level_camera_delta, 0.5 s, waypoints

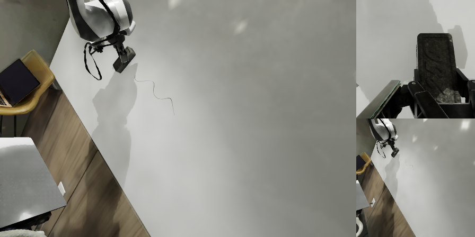R -241 114 871, 33 59 74, -77 -28 57, 49. Camera 537, 16 24 96, 84 -55 0

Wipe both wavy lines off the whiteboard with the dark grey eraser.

R588494444500506496460
